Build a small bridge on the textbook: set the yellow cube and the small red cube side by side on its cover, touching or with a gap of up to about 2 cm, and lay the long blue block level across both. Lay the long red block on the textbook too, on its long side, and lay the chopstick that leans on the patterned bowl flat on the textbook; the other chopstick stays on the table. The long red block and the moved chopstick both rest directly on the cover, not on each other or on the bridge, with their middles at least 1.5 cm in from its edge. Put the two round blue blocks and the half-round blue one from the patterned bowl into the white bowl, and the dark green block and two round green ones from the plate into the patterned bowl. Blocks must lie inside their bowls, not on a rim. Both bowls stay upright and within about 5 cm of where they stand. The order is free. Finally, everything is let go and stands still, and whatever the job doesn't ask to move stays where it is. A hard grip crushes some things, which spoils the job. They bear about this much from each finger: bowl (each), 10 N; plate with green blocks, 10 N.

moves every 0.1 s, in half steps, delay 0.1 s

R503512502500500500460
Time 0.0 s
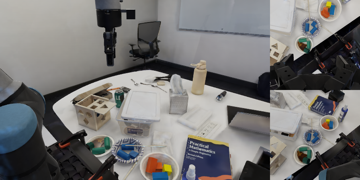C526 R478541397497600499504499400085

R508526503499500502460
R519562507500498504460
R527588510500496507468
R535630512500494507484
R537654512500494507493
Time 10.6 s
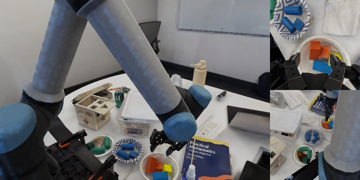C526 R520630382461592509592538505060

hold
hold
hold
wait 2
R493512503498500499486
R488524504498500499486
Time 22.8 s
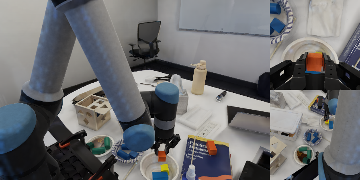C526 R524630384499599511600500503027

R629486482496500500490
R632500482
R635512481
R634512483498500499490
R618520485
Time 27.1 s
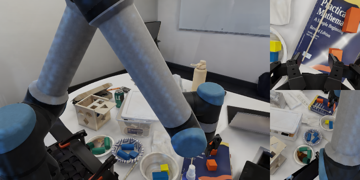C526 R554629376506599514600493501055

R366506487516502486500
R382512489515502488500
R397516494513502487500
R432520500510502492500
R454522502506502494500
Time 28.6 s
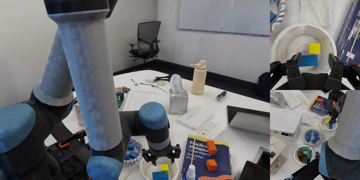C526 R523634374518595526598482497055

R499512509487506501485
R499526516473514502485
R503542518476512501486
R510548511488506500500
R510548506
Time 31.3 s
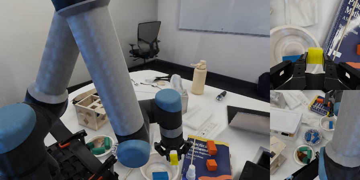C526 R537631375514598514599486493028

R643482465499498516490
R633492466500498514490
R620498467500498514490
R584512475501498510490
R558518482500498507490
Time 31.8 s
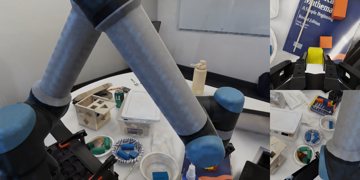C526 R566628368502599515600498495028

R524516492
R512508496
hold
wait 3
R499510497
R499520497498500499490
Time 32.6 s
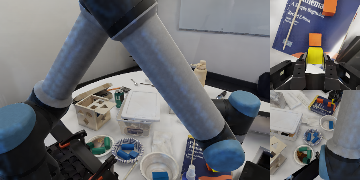C526 R572631366500599515600501496028

R499530497
R498532499
R497528501
R497524501
R497516501
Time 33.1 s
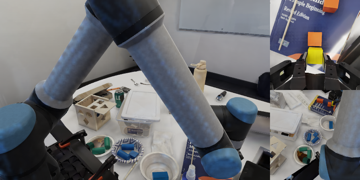C526 R572636366501599514600500496028

R497512501
R497504501500500500514
R497504501499500502512
R497502501499500502512
hold
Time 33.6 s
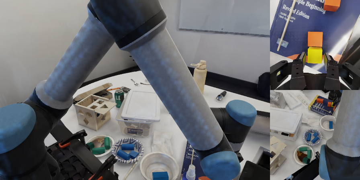C526 R572638366500599514600500496039

hold
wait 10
R500486500
R500472500
R487468501498512499515
R475474503497522498515
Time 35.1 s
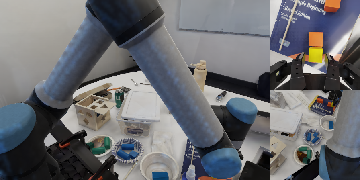C526 R571636366500599513600501495041

R445484508492548497513
R425488510489564495500
R404492513486582496500
R400492513486584496500
R398492516486588496500
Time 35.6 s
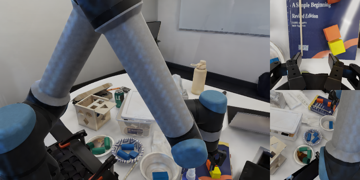C526 R555633368505600504588497453055

R396492515484588495500
R396492515484590495500
R397492513484588495500
R404498513487582494500
R410504512489578495500
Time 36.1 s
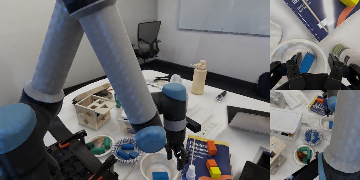C526 R531633371505599488537487408055

R435512506492556497500
R457516501494538498500
R482512498497516498500
R493506500498508499500
hold
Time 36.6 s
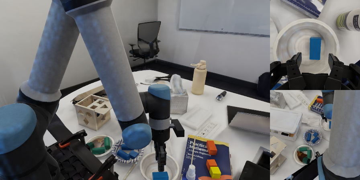C526 R519635372502598481502481402055

hold
hold
hold
R502514497500498500487
R503528495499498497487
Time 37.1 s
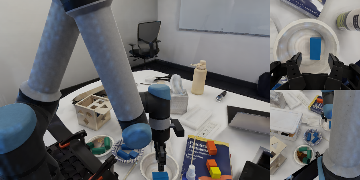C526 R519636372501598481502481402054

R504542490499500497489
R502548489
R500546488
R501542491
R503530492
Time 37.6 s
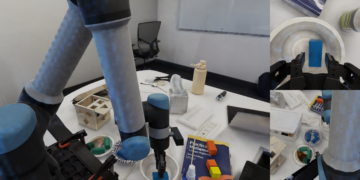C526 R520645370503598481502480402042

R503526495
R503516495
R502510497
R504502498
hold
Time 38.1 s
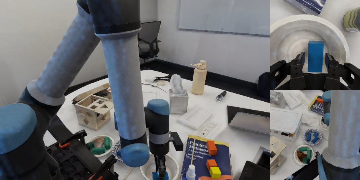C526 R520649369503598481502480402042

R503500499500500500474
R501500498500500500474
R501500498500500500477
R501500498500500500488
R500500500500500500488
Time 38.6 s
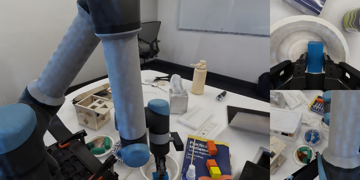C526 R520649369503598481502480402028

R500500500500500500488
R500486500
R500470500
R512432500502490501490
R523404501502480504490
R556400502504454505490
R579416502507436504490
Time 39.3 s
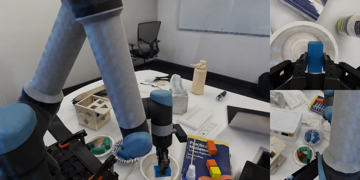C526 R523637369502598482511481402028

R600450502510418506490
R605470502510414506490
R610488501509410508490
R609492503509410508490
R608494502509412508490
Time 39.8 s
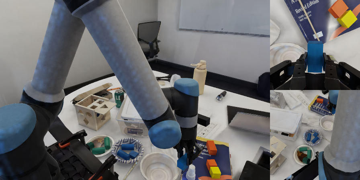C526 R545628370506599491569490428028

R607494503511412509490
R600494502509416508490
R596494501509420508490
R568496500506442506490
R547496501504460505490
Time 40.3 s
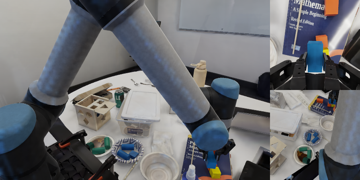C526 R568627370501600501599499485028

R518500502502484501490
R509500501500494500490
hold
hold
hold
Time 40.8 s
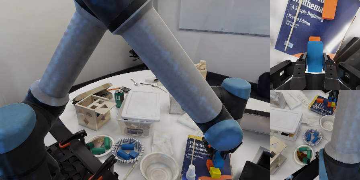C526 R572626370500600502600500497028

hold
R497514501502498501490
R496528500502496501490
R496532500
R498526499
R500516500
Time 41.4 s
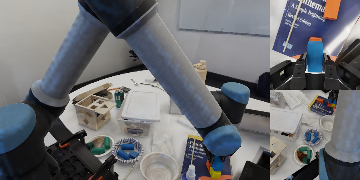C526 R572630370500600503600500499028

R498510499
R500504500500500500514
R500502500500500500512
R500502500500500500512
hold
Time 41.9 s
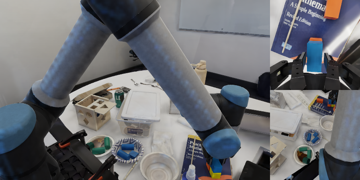C526 R572632370499600503600501499039

hold
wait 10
R500484500
R500470500
R493468503498502499540
R488476504498502499540
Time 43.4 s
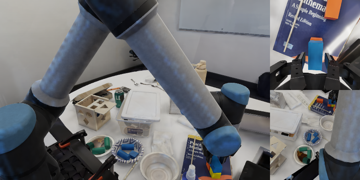C526 R571630370499600503600501499041

R457488516498510499540
R432496526497516501530
R395504543493526500516
R377506548493530500500
R364506551491534499500
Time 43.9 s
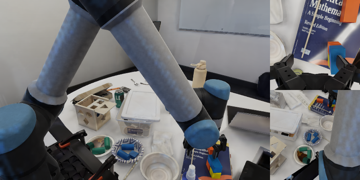C526 R556630376498600500599502487085

R364506551493534500500
R365506552492534502500
R364506554492534502500
R365508552492534502500
R365508552491534499500
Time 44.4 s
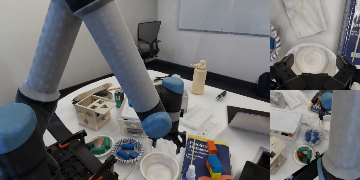C526 R524633387495600494592502460085

R364508551493534500500
R363508553491534499500
R375508549493532500500
R386508546493530500500
R420504533496522500500
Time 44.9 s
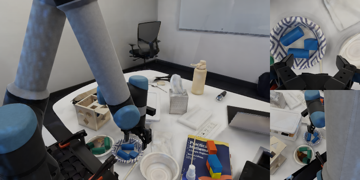C526 R493636399492599489578499438085

R446500522497514501500
R480498509
R492496505
R503496502
R503496502
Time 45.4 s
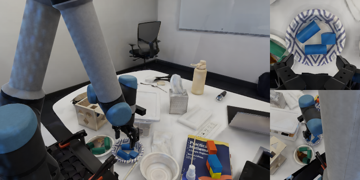C526 R484637402490599488573499431085

R503496502
R503496502
R502498501
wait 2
R500512500499496502485
R499526497499494502485
R497542493499494502487
R495548492
R494548491
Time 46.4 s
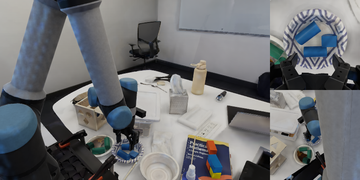C526 R484641402490599488575499434070

R494542494
R494534494
R494528494
R496518495
R496512495
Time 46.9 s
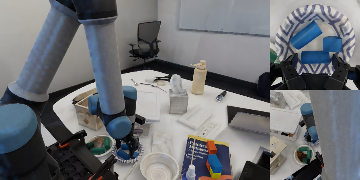C526 R483649401490599488575499434070

R498506496
R498504496
R498502496497500501476
R498500496497500501476
R499500497499500502479
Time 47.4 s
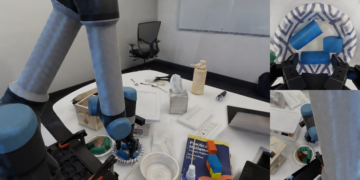C526 R483649401490599487575499434062

R498496499500500500489
R498500499500500500489
R500498500500500500489
hold
hold
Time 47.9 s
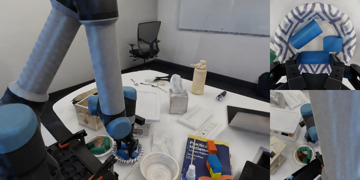C526 R483649401490599487575499434057

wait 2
R502486497
R502472494
R518438476
R531416458500496500490
R563418433503490499490
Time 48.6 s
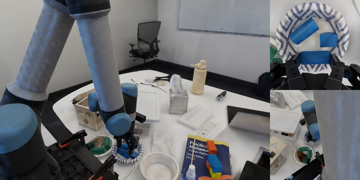C526 R485642398490599487575499434057

R580438422503486499490
R600466409503484499490
R608478407503484499490
R603504411504484498490
R593520419503484499490
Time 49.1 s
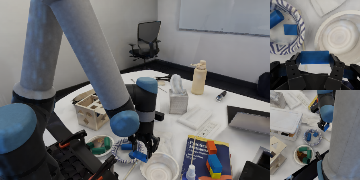C526 R505631380492599488582500443057

R565546442503488499490
R546558458500492500490
R518554483
R507538493
R500518500
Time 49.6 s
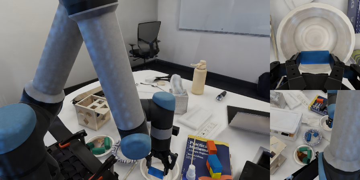C526 R517641370494599489586500449057

R498508499
hold
hold
R501514498506498499490
R501526498509496496490
R499532497507498497490
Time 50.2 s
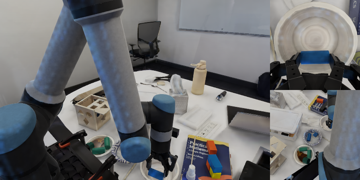C526 R517643369494599490586500449057

R497526498
R496516500
R497510501
R498506499500500500514
R498504499500500500508
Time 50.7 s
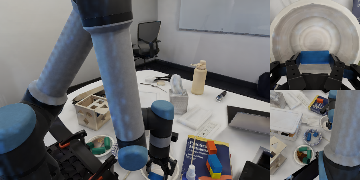C526 R517647369495600492586500450057

R498502499500500500508
hold
hold
hold
hold
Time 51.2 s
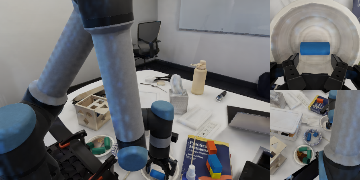C526 R517648369496600492586500450065

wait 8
R499488502
R499474502
R494448510500488500500
R488430519500476500500
R474442538501452498490
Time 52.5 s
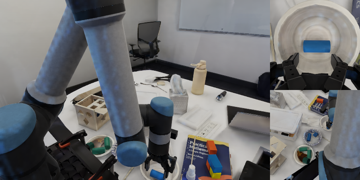C526 R515642370495600492588500453065

R464464550499438497490
R453490563499422497492
R454496566497418498500
R450502568498414499500
R449502570498414499500
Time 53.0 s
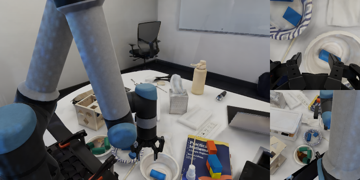C526 R506637382501600490600499505055

R447504568499414497500
R449504570499414497500
R453504563498422499500
R455504559498428499500
R469504542498448499500
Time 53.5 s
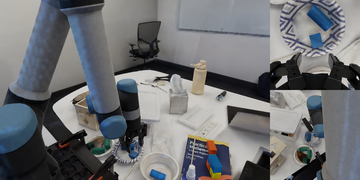C526 R495638397508599493576498565055

R477502528500464500500
R491500514500484500500
R496500507500494500500
hold
hold
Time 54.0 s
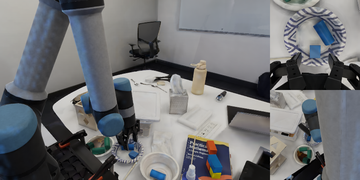C526 R491638402510599494561499579055

hold
hold
R503512499500500500485
R506524499498500499485
R507540497498500499487
R507546497
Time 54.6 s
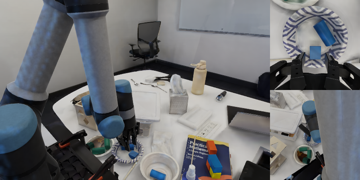C526 R492641402510599494561499579040

R507546497
R507542497
R506532499
R506526499
R504514500
